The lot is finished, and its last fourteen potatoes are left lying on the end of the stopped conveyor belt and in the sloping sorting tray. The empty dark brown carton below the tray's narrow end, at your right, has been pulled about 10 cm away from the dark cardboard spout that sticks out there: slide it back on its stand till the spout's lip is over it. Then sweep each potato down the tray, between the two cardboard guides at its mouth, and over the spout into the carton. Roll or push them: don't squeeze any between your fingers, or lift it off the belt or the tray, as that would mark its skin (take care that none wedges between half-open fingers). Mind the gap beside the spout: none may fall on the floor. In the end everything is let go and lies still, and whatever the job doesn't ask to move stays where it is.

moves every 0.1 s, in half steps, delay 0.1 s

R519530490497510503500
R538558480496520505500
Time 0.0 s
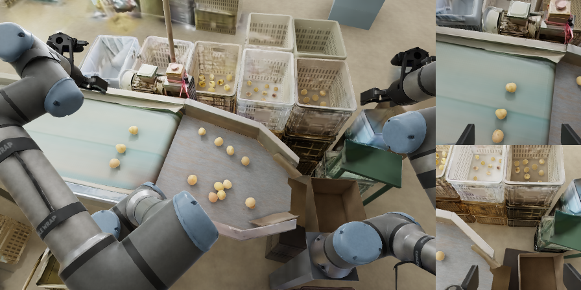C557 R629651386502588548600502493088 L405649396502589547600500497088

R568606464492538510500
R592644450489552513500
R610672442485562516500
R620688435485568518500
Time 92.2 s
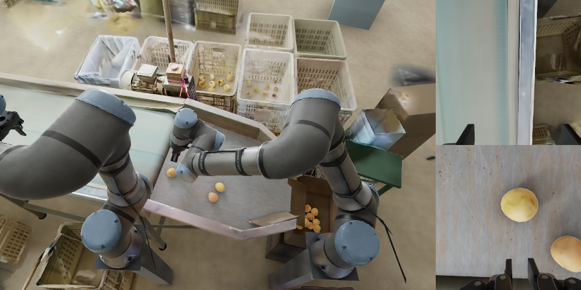C557 R458755397475597506482502402020 L329692371500600500477500403088

R549558489
R561542487
R593540480
R622540474
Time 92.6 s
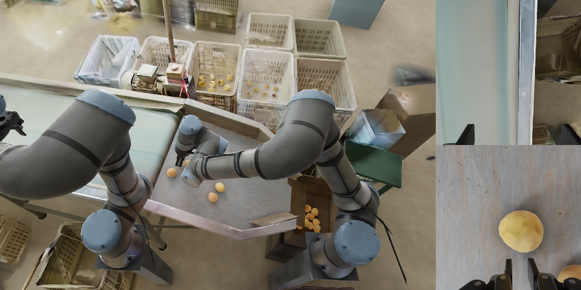C557 R464762396475597506482501402020 L329692371500600500477500403088

R650544468
R669548462
R680552460
R687552459
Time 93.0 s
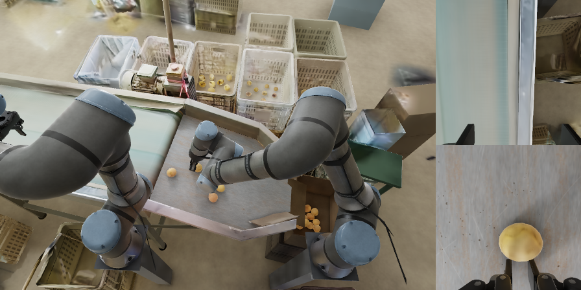C557 R481767392475597506482501402020 L329692371500600500477500403088

R692554458
R693554456
R693554456
R693554456
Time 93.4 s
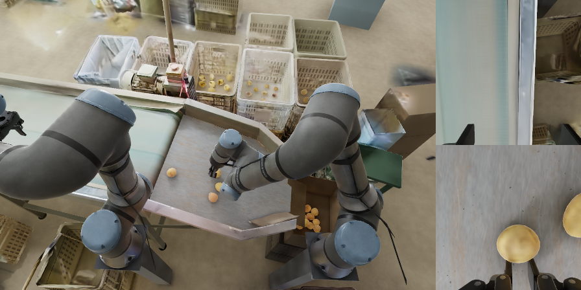C557 R504774387475597506482501402020 L329692371500600500477500403088

R693554456
R694554457
R695554455
R695556455
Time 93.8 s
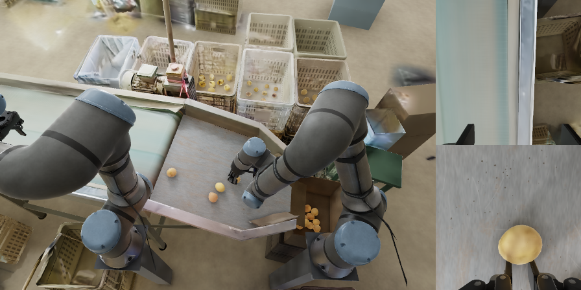C557 R527780383475597506482501402020 L329692371500600500477500403088

R696556453
R693554455
R694554453
R694554453
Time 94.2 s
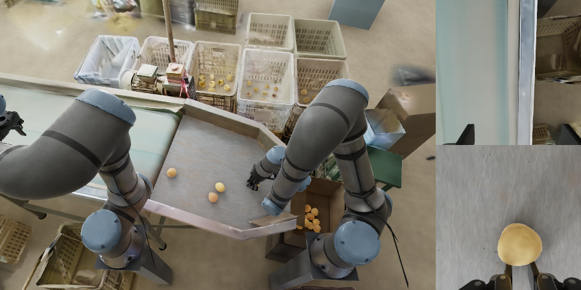C557 R550787378475597506482501402020 L329692371500600500477500403088

R694554453
R694554453
R694554453
R692554452
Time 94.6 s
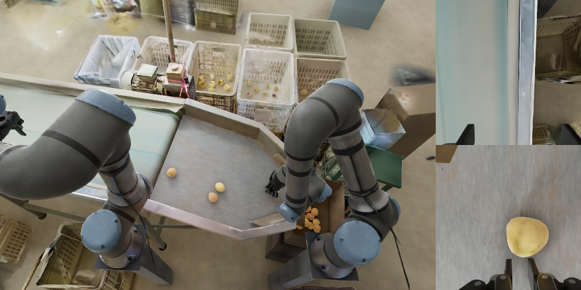C557 R573793373475597506482501402020 L329692371500600500477500403088

R681550454
R669548456
R648542461
R630538464
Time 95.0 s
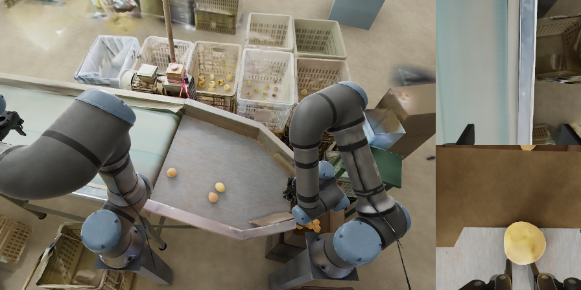C557 R595799369475597506482502402020 L329692371500600500477500403088

R624538467
R624538467
R612510470
R597482475
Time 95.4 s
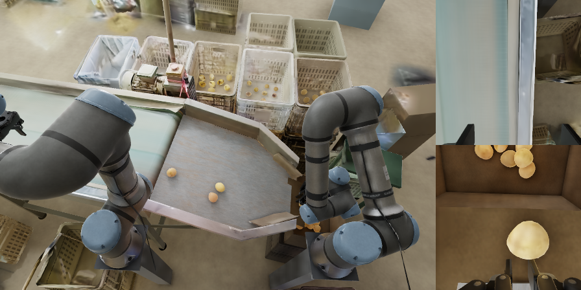C557 R610803365475597506482502402020 L329692371500600500477500403088

R538442485
R484406496
R413398503503486499500
R357398505505472498500
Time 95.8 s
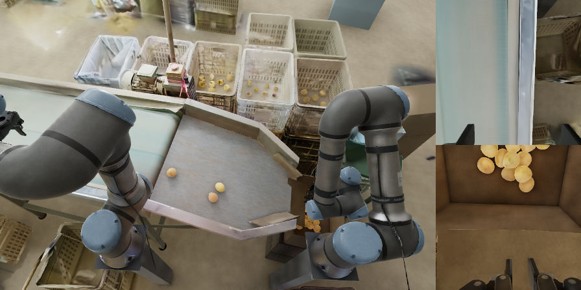C557 R613796365475597506482501402020 L329692371500600500477500403088

R317410502510460497500
R292420501512450496500
R280426499514446497500
R274430496514444497500
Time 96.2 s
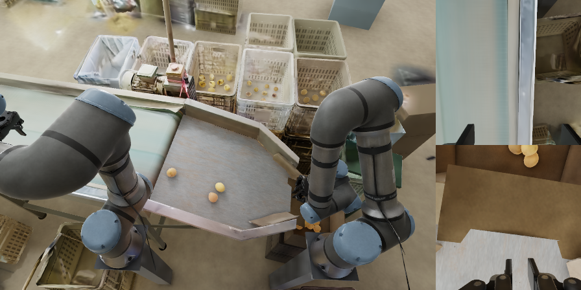C557 R591785366475597506499506400020 L329692371500600500477500403088

R270432497514442497500
R267432498514442497500
R267432498515442495500
R265432497515442495500
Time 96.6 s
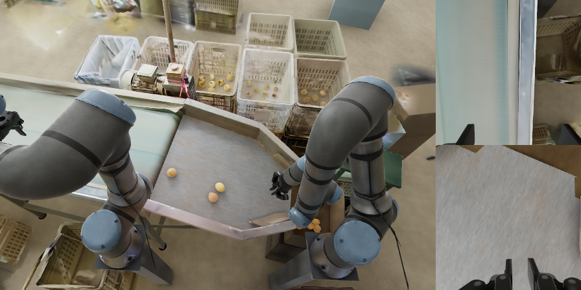C557 R563777367475597506523512403020 L329692371500600500477500403088

R265432497515442495500
R265430497514442497500
R267430498514442497500
R266430500516440498500
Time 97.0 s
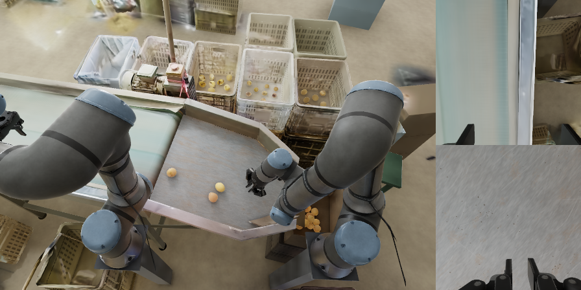C557 R535769367475597505546517413020 L329692371500600500477500403088

R268430501516440498500
R268432501517440496500
R268432501515442495500
R268434501515442495500
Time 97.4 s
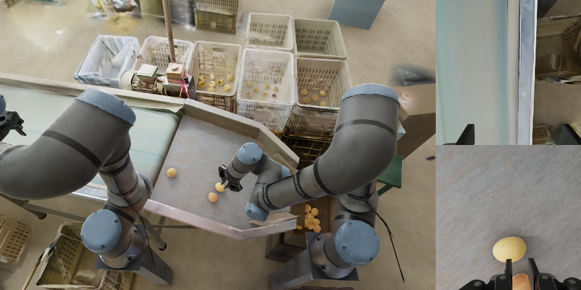C557 R507761368475597506566521428020 L329692371500600500477500403088

R268436501515442495500
R268436501515442495500
R268436501514442497500
R268436501514442497500
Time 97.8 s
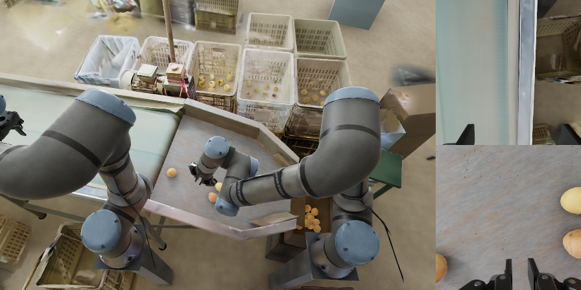C557 R478753368475597506582524448020 L329692371500600500477500403088

R292444501514446497500
R316452500512452496500
R371468500510466497500
R419482499505478498500
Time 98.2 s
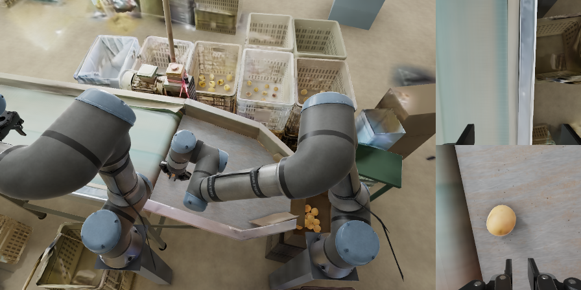C557 R454746368475597506591526468020 L329692371500600500477500403088

R456492498503488499500
R479500498501494498500
R492504499
R496506499
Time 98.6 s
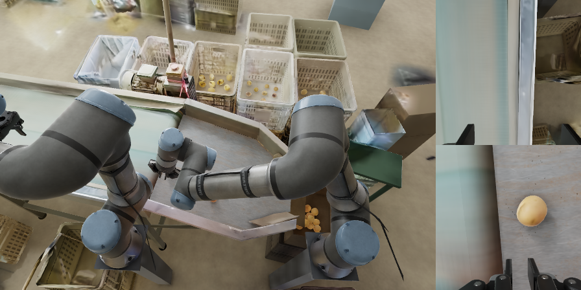C557 R448744368475597506593526473020 L329692371500600500477500403088

R499506497
R501504498
hold
hold
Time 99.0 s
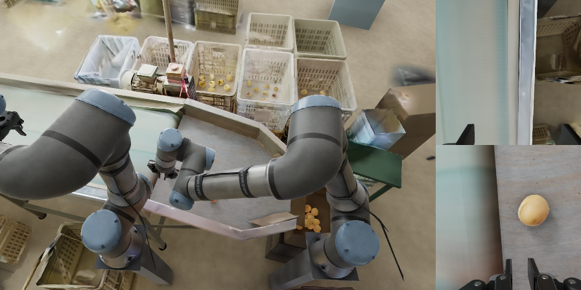C557 R448745368476597506593525473020 L329692371500600500477500403088

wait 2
R503528503499500491500
R506556507496500481500
R507582509494500472500
R506598511493500467500
R513582522495500474500
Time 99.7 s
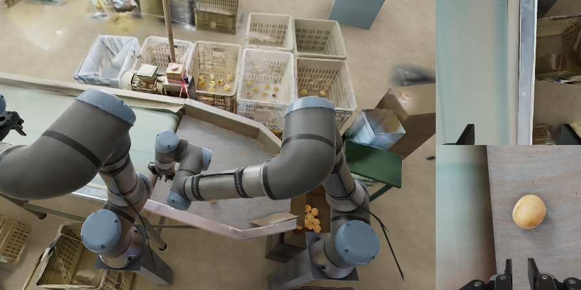C557 R449752368484599504595517473020 L329692371500600500477500403088

R517560532496500481500
R526536544498500489500
R533520553
R541514561498508499500
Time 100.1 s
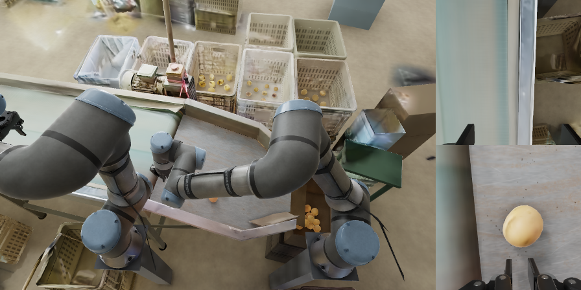C557 R451759372491600502596509473020 L329692371500600500477500403088

R546510565499516502500
R548510564498530506500
R547510561497544507500
R546508558496558511500
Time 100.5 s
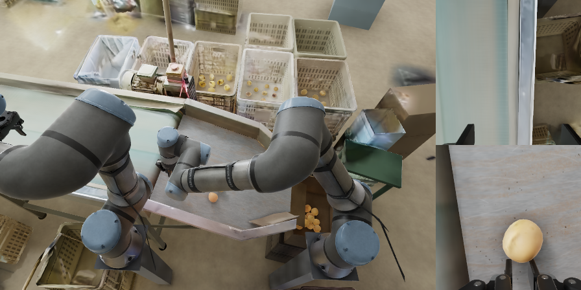C557 R457761379491600502593509465020 L329692371500600500477500403088

R545506556495568513500
R546506552493574512500
R548508548492576514500
R546508541491578513500
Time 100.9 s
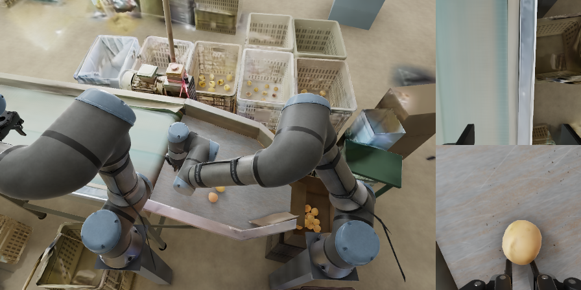C557 R462762386487599503579512440020 L329692371500600500477500403088

R546508537491580513500
R541506533489586513500
R539506532487592512500
R536504529485594511500
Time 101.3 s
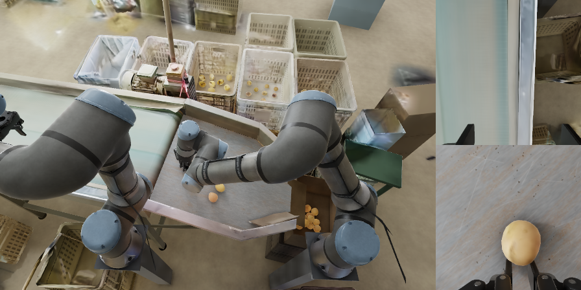C557 R468764390483598504553513416020 L329692371500600500477500403088

R535504526485592511500
R536506524483590511500
R538506523483590511500
R543508521482588512500
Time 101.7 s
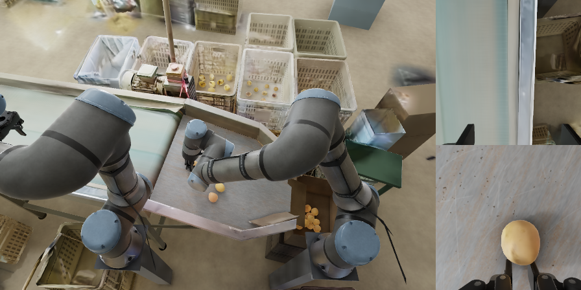C557 R472765393480598504517508402020 L329692371500600500477500403088

R549508519482586512500
R561512509487566512500
R574516498491546512500
R604526486496528509500
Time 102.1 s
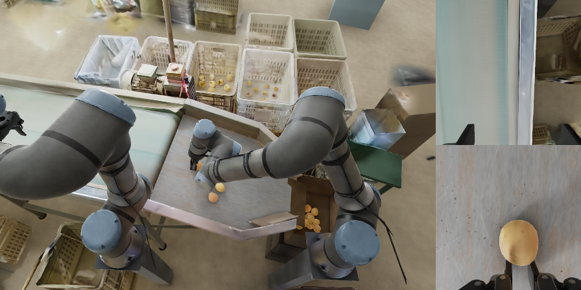C557 R478767394477597505485501401020 L329692371500600500477500403088

R632534476500514506500
R656542468500508504500
R673546464
R682548461
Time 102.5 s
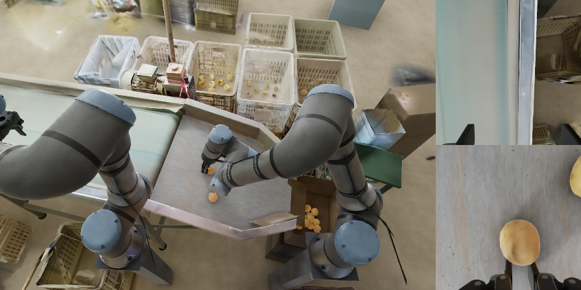C557 R495772391475597506478500402020 L329692371500600500477500403088

R687548459
R688550457
R690550458
R690550458
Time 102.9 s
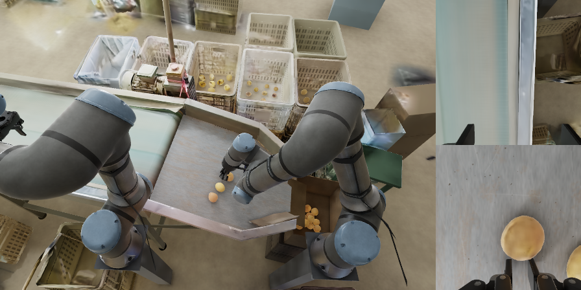C557 R517778386475597506478500402020 L329692371500600500477500403088

R690550458
R691552456
R691554456
R691554456
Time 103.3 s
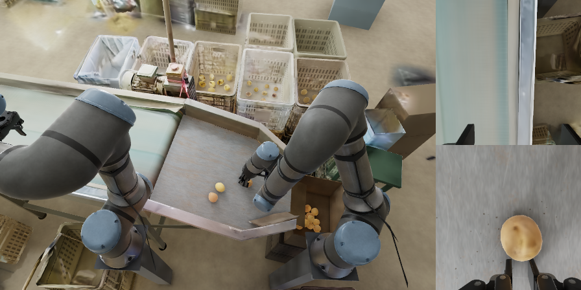C557 R540785381475597506478500402020 L329692371500600500477500403088

R691554456
R691552456
R691552456
R691552456
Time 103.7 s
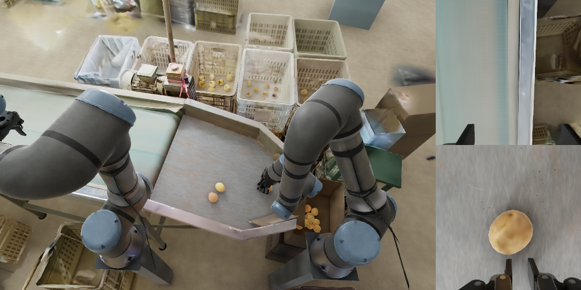C557 R563791376475597506478500402020 L329692371500600500477500403088

R689552455
R687552454
R685552454
R664548458
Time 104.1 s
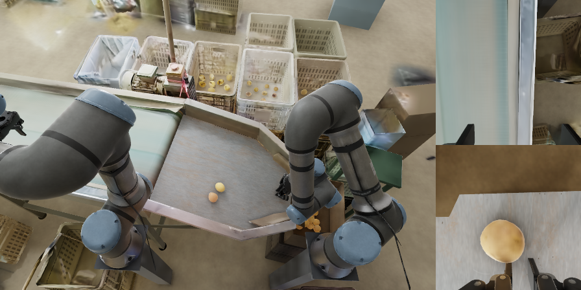C557 R586798371475597506478500402020 L329692371500600500477500403088

R642542465
R633540468
R628542468
R620524471
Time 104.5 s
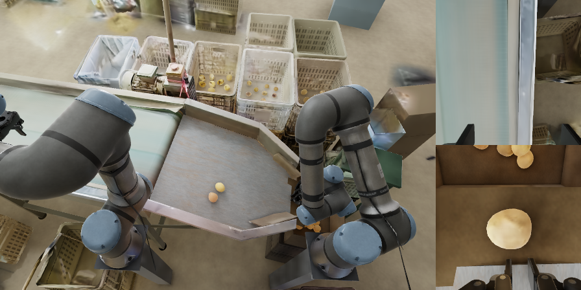C557 R604803366475597506478500402020 L329692371500600500477500403088

R613506475
R573470483
R535438492
R458408503503496499500
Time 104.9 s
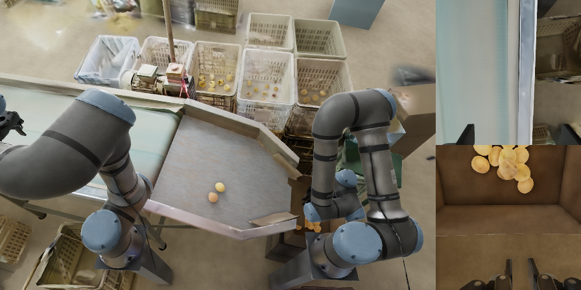C557 R615803363475597506478500402020 L329692371500600500477500403088

R395390511503492499500
R330392514504486500500
R285398512505482498500
R256408509507478498500
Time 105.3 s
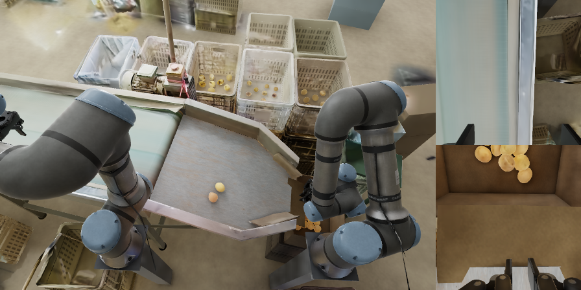C557 R602790365475597506482501402020 L329692371500600500477500403088

R240412507507476498500
R232416506507474498500
R227416506507474498500
R224416505507474498500
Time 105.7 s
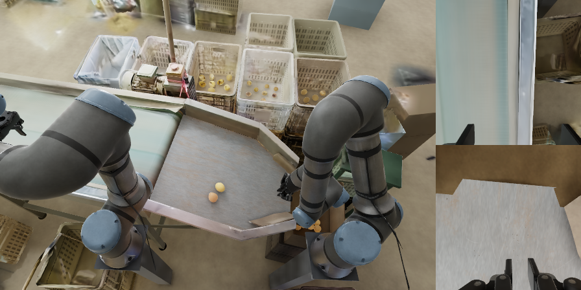C557 R571780367475597505492504400020 L329692371500600500477500403088

R224414505506474500500
R224412505508474501500
R224412505508474501500
R224412505509474499500
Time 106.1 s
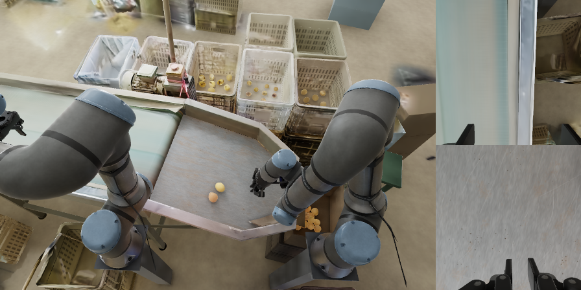C557 R538771367475597505503506400020 L329692371500600500477500403088

R226412506509474499500
R258422505507478498500
R290430505506480500500
R353450503504486500500
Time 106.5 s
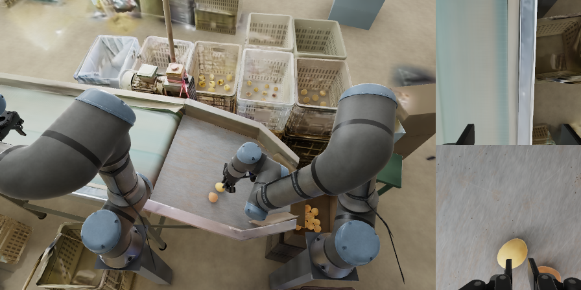C557 R507761368475597506513509401020 L329692371500600500477500403088

R408468501503492499500
R450482502
R476492501
R489496502
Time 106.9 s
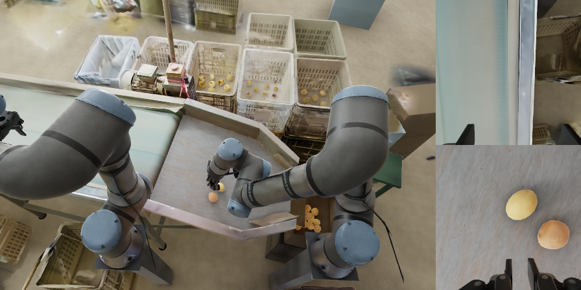C557 R496758368475597506517510402020 L329692371500600500477500403088

R493498502
R497498501
hold
hold
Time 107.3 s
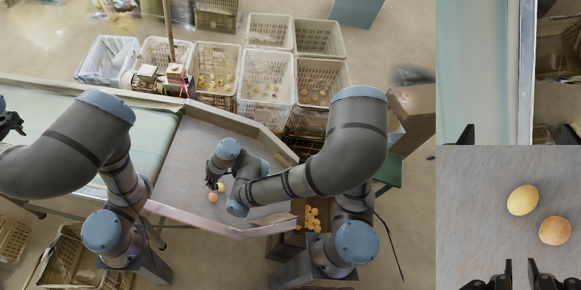C557 R495758368475597506517510402020 L329692371500600500477500403088

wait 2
R504530501
R505560504
R507590505
R509610505
R520594503
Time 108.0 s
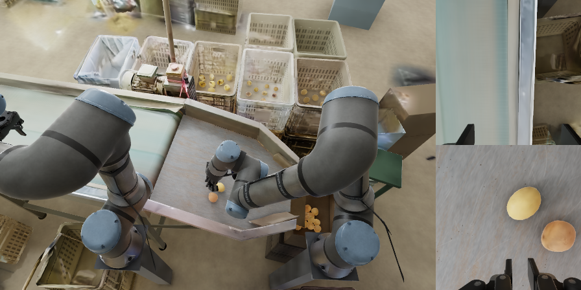C557 R495765369475597506517511402020 L329692371500600500477500403088

R533574504
R551550502
R563536503
R582530499
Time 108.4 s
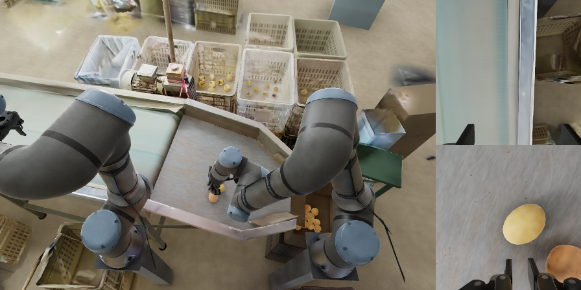C557 R499773369475597506517511402020 L329692371500600500477500403088

R597530499
R608532497
R615534495
R620536495
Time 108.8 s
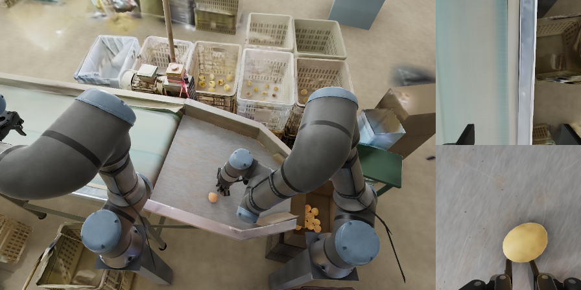C557 R511777369475597506517511402020 L329692371500600500477500403088

R621536493
R622536494
R623534492
R625534493
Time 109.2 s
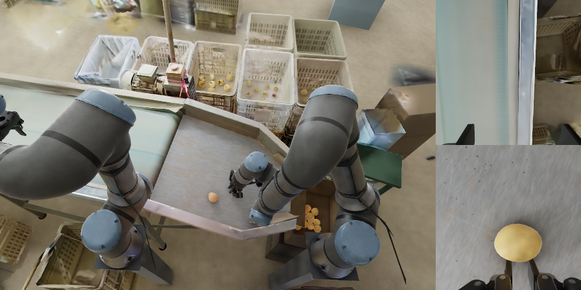C557 R525781369475597506517511402020 L329692371500600500477500403088

R625534493
R643540491
R660546491
R677550491
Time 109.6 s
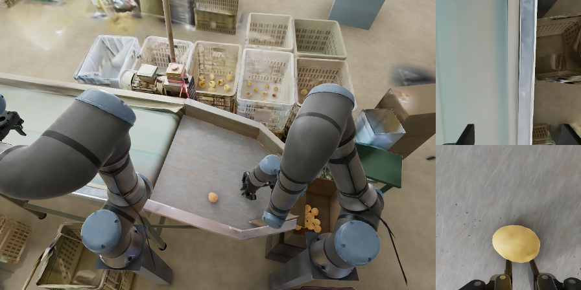C557 R541786368475597506517511402020 L329692371500600500477500403088

R689552489
R693554489
R696554488
R698554486
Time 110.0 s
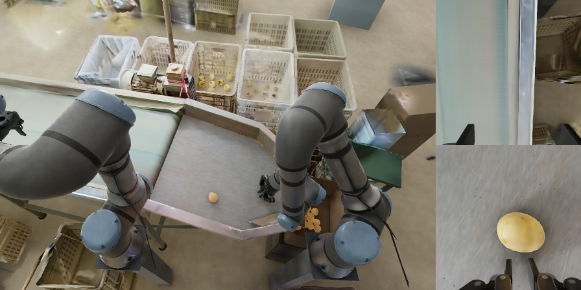C557 R564792368475597506517511402020 L329692371500600500477500403088

R698554486
R694552485
R690552485
R666546487
